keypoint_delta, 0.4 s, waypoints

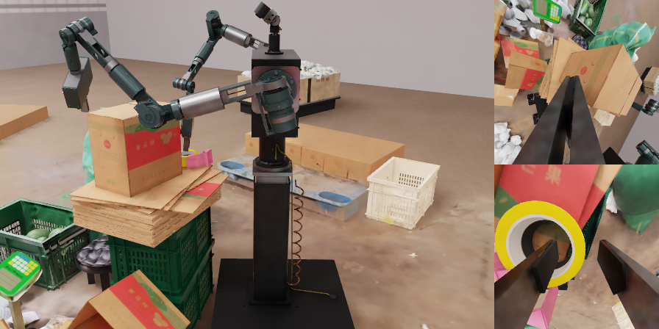R -282 637 1986, -12 99 -1, -4 0 100, 44. L -541 337 1472, -10 85 51, 2 -51 86, 0. Base. Camera 1452, 0 34 94, 100 0 0

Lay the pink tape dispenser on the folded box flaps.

R501534502501500544503500456 L499500500502500502501500502 B500500500
